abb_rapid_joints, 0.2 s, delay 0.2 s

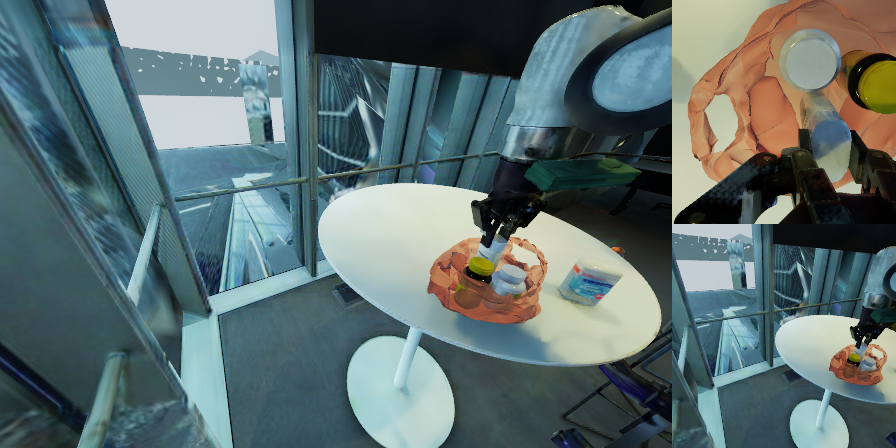R joints 3 11 -1 -129 -3 137 30, 533 15 135, -2 -3 -100, 42 91 -3, 30. Camera 381 499 383, 73 -47 -49, -53 -85 2
MoveAbsJ [2.8,11.4,-0.6,-128.6,-3.1,136.6,30.3], vmax, fine, tool0;
g_MoveTo 30.2;

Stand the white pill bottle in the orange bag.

MoveAbsJ [2.3,13.2,-0.1,-129.5,-1.0,140.6,29.2], vmax, fine, tool0;
g_MoveTo 0.1;
